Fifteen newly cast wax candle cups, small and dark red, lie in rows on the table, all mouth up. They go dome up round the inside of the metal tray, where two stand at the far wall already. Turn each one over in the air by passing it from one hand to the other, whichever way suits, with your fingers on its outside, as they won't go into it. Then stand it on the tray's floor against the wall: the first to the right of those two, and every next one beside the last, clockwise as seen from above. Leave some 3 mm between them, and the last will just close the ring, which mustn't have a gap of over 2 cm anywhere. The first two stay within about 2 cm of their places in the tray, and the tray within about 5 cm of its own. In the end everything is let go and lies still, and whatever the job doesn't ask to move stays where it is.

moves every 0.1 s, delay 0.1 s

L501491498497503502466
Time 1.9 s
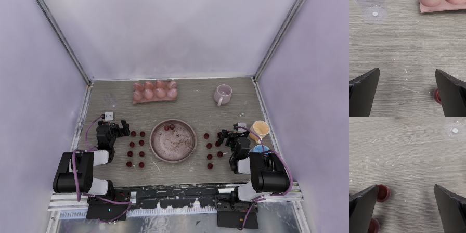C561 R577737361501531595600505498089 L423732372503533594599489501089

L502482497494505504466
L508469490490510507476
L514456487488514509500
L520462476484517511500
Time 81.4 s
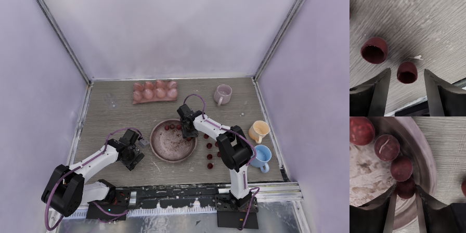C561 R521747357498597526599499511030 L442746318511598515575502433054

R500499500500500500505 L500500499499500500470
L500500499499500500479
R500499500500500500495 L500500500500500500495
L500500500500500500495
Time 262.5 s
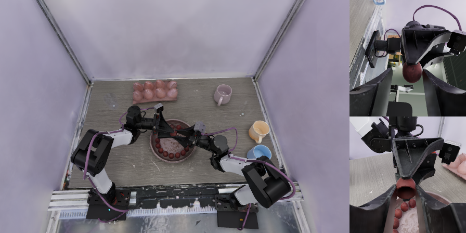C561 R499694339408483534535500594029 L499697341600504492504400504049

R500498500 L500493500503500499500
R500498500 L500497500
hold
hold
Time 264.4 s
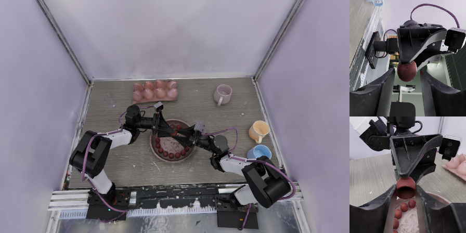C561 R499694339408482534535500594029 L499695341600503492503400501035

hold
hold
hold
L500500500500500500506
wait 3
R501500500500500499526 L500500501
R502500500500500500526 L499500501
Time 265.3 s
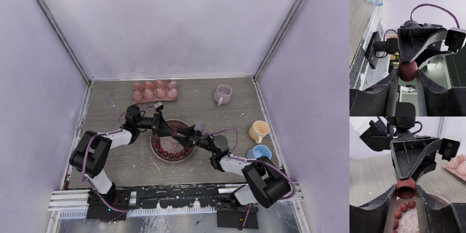C561 R499694339408482534535500594031 L499695341600503492503400501029

R508502498498501497521 L494501503501500502500
R514506497495502495500 L489502505502500505500
R523512499489504489500 L483506509505500512500
R530522501484506483500 L478510511507500517500
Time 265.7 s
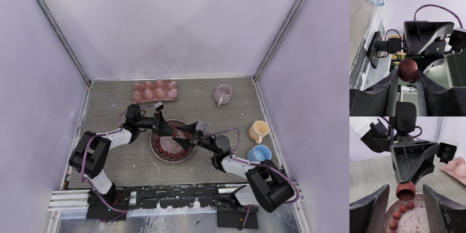C561 R501690339409481536537499593055 L499695341600506492506400499029

R531536503478506479500 L476518513507500521500
R530545506475506476500 L475530509505501525500
R528552507472506475500 L476542506502500528500
R528556506471506475500 L476547505502500530500
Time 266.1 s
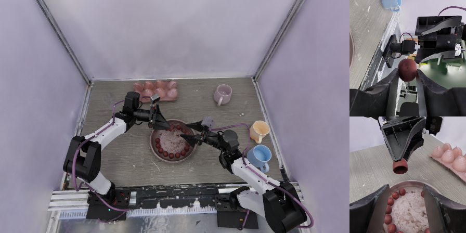C561 R511689342411497546546501589055 L494693347598521495520403485029

R529556505471506475500 L477553506501500530500
R530553504472506476500 L477554505500499530500
R531551505473507476500 L478551507501499529500
R531552505473507477500 L480546508503499528500
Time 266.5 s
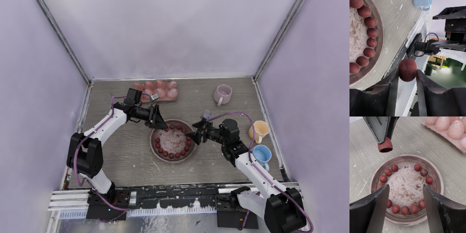C561 R518697347417524551554507584055 L490702350589546498545413479029

R531554504472508477500 L482543511504499527500
R531553504473508477500 L484543511505499527500
R531550503474508477500 L486543510505499527500
R531548503474508477500 L487543509505499527500
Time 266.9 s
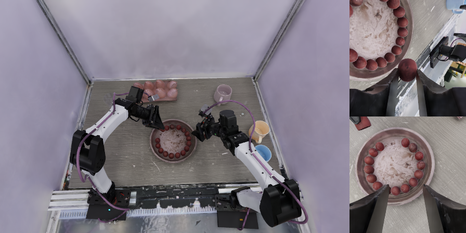C561 R526706352429549551563510577055 L485710355575566504564428473029

R532547503475508478500 L488543510505499527500
R531546503475508478500 L487542512505498527500
R531546501475508478500 L487543512505498527500
R530545500475509478500 L487543511506498527500
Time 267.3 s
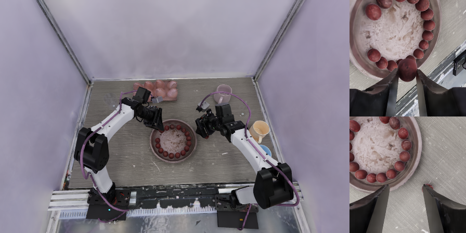C561 R533715357446571546571509570055 L483719357558581510579448468029

R529544499475509478500 L487542510506498527500
R527542497477508480500 L487539510506497525500
R522536493480506484500 L489532509505497520500
R518532489481505486500 L489528508505497519500
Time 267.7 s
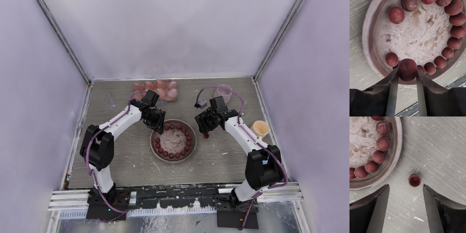C561 R539724362465586537578505562055 L481728359538591516589469465029

R514528488482505487500 L491525508504497517500
R511526490483505488500 L493524507504498516500
R510525488484505489500 L494523506503498514500
R507525485484505491500 L493522504502497512500
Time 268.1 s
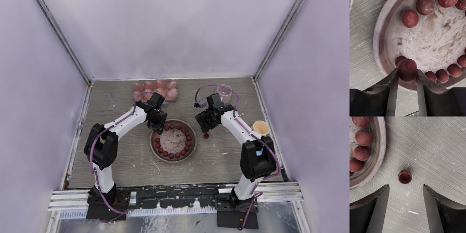C561 R544729364477592531581501558055 L480732361524595521592485464029

R505523483485505492500 L494520504502497511500
R503522484485505492500 L495520504502497511500
R502522484485505492500 L496520503502497511500
R502520484487504494500 L497518503501497508500
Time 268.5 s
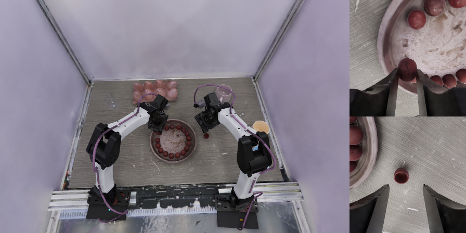C561 R545732364485596525583498555055 L479735361516596524593494463028

R501517483488503496500 L496515503500497506500
R502514483490502497500 L496512503500496504500
R501512484490502498500 L497512503499497503500
R500512485491501498500 L497512502499497502500
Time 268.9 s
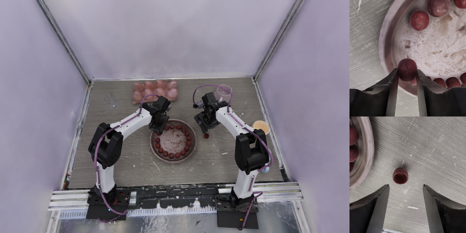C561 R546734364489597523584497554055 L479736361512596526593499462028

R500513485491501499500 L498512501499497502500
R499512486492501499500 L498511501499497502500
R499508489494501499500 L498508500499497501500
R499504493496500500500 L499505499
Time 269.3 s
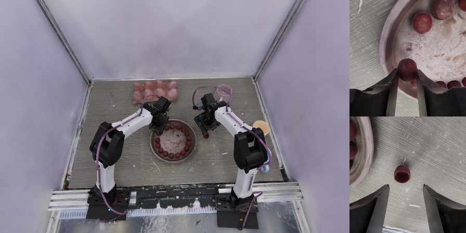C561 R546736361491598518585499553055 L478738362510596525593500464028

R500501496 L499502499
R500501499 L499501499
L498501498
L498501498
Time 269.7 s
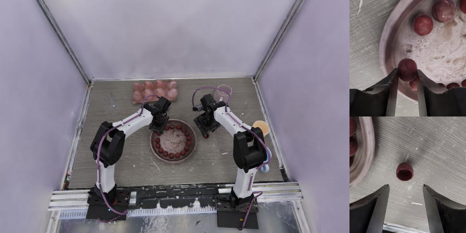C561 R546737360491599515585499553055 L479739362510596526594500465028

L498501498
L498501498
L498501498
L498501498
L498501498
L499501498
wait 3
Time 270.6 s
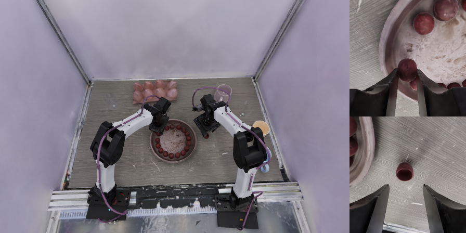C561 R546737360491599515585500553055 L478739362509596525594500465028

R499506501 L499504501
R498512500 L499508503
R498517500 L499512503
R499519498 L501513503
R500517498 L501513502
R500515499 L501513502
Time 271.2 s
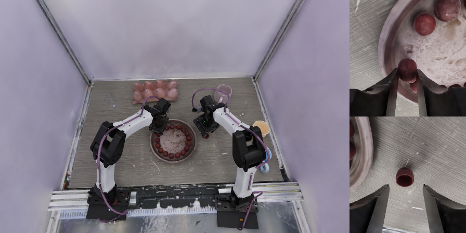C561 R546740360491598515585500553055 L478741361509596525594500465028

R500513499 L501512502
R500513498 L501511502
R500513497 L501511502
R500513497 L501511502
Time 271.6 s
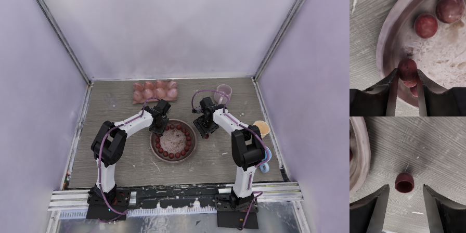C561 R545743360491598515585500553055 L478743361510596525594500465028

R500511497 L501510502
R500508498 L501508502
R500506498 L501506501
R500504497 L501505501
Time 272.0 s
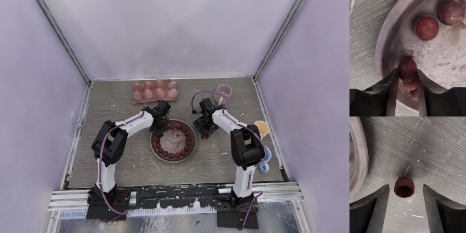C561 R545745360491598515585500553055 L478745362510596526594500465028

R500504497 L500505501
R501504496 L500505501
R501503496 L500505501
R500502497 L500503500
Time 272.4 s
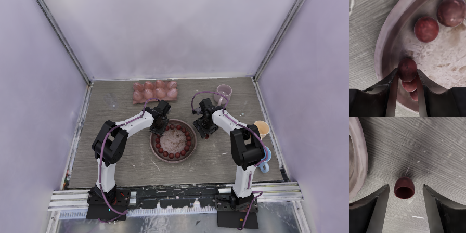C561 R545746360491598515585500553055 L478745362510596526594500465028

hold
hold
hold
R500499500501500500468 L499499501500500501514
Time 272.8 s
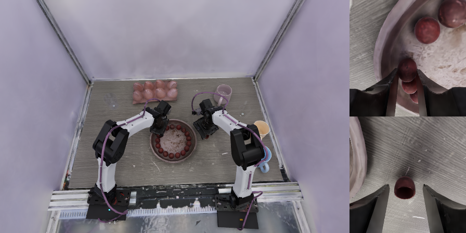C561 R546746360491598515585500553055 L478746362509596525594500465028

R500499500501500500468 L500499501500500501505
R500499500501500500477
R500498500501500500494 L500499500500500500494
R500498500501500500494
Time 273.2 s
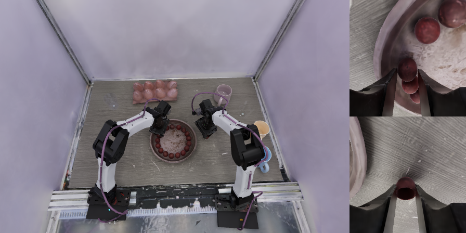C561 R546747360491598515585500553029 L478746362509596525594500465033

R500498500501500500494
R500498501501500500504
L501495501
L502491502
R500491500 L501480502
R500484500 L501469502
R497475499503498502500 L502465501499501496500
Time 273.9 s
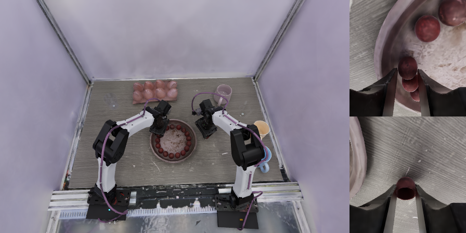C561 R546747360491598515585500553029 L478745362509597524594500465033

R495466498505497505500 L501464499498501493500
R490459496510495511500 L501462496495500486500
R486458492512493515500 L503457495494500480500
R482462488514491518500 L507453494493500475500
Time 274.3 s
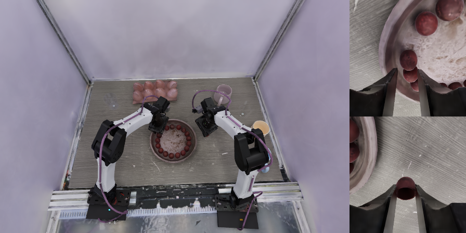C561 R544739359485597521584501554029 L477740361512597520594495466033

R478465493516490520500 L510451493493501473500
R475467496518490521500 L513453490493503472500
R473467498519490522500 L515455487492503471500
R472466499519490522500 L515455485492503471500
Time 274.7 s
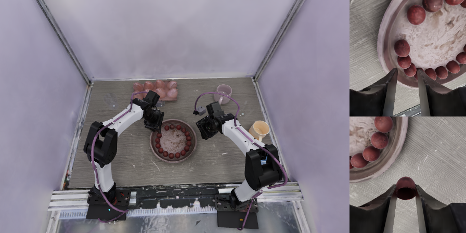C561 R539730353467589531579508561029 L477732361532594513591473470033

R471464500520490522500 L515455483492503470500
R469464500521489523500 L514456481491503470500
R468464499521489523500 L513458478490503470500
R466463498521489523500 L513461477490503470500
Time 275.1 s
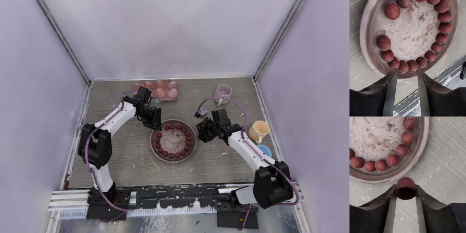C561 R533722349448575541572512569029 L480722359554584508582450473033

R465462499521489523500 L514461476489503470500
R464460498520490524500 L515460477490503470500
R464460498520490525500 L516457479491502469500
R464459497520490525500 L516457479491502469500
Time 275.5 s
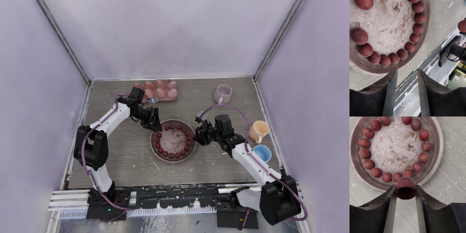C561 R525716346432556547563512577029 L482716354571570499568430479033

R464458497521490525500 L516456479491502468500
R464456497521490525500 L517455480491502468500
R464454497522490525500 L517455480491502468500
R465454497522490525500 L517456481491502468500
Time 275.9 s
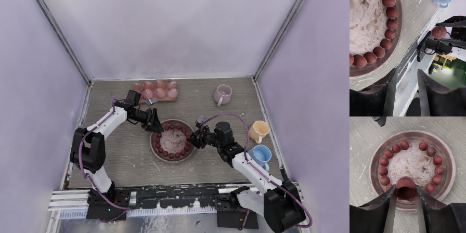C561 R516710342418534547553512584029 L485710350586551495550414487033

R468455497521491523500 L516458483493502470500
R475460500518493520500 L514461486495503474500
R478466502516494518500 L513463488497504476500
R482472503513495516500 L512465490498504478500
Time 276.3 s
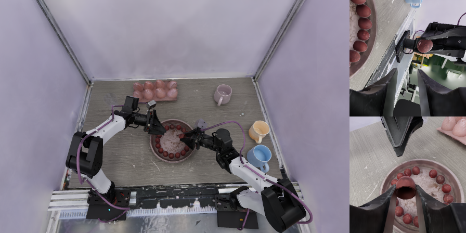C561 R508702340410510543544507589029 L489705347595531495531405497033

R484477502512495514500 L510469488498505480500
R486478501511496513500 L510470487499505482500
R490480501509497510500 L507472489502505486500
R490482502508497510500 L506476489502505488500
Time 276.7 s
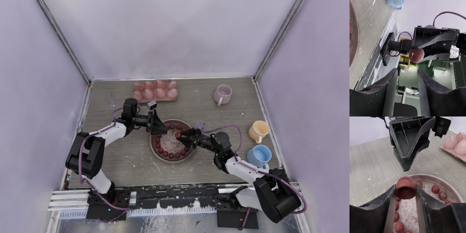C561 R503698339408497540540504592029 L492701346599516496516401502033

R490484503508497509500 L506481489501505489500
R489488504507497509500 L506487487499505489500
R490491503506497508500 L506492487498505490500
R493490502505498507500 L504492489499505493500
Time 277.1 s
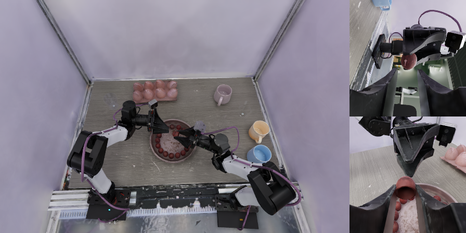C561 R501696339408489537537501593029 L494698346600506495506400501033

R496490502504499505500 L502490490501504495500
R498491502503500504500 L501490491502504497500
R499494502501500503500 L500493491502503498500
R499496503 L500496491501503498500
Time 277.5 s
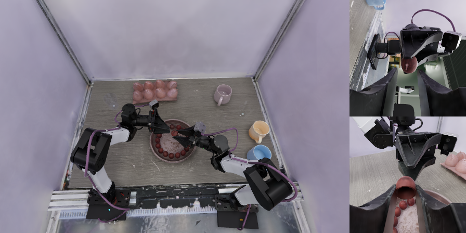C561 R500694339408484535536499593029 L494696346600502495502400502033

R498498503 L501496491501503499500
R498499503 L500497492501503499500
R499499503 L500499494
R499497502 L499499496
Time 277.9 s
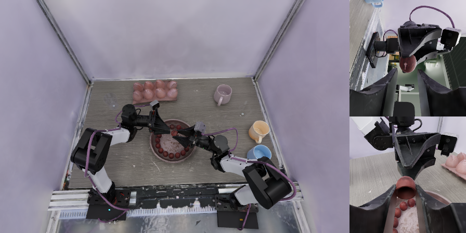C561 R499694339408483535536500593029 L495696344600501492501400501033

R499496501
R499496501
R500496502 L500498500
R499497501 L500498500
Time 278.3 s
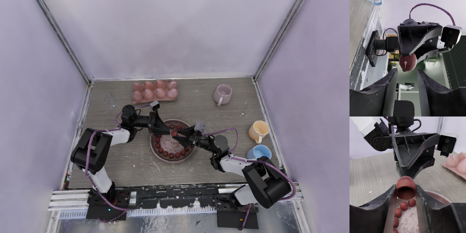C561 R499694339408483535535501593029 L495696343600501491501400502033

R499497501 L500498500
R500497502
R500497502
R500498501
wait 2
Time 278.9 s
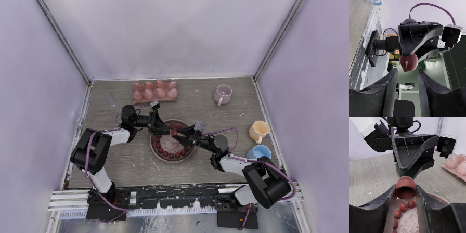C561 R499693340408482535535500594029 L494695343600501491501400501033

hold
hold
L503499500500500500516
L505497499500501501516
L508497497500500501512
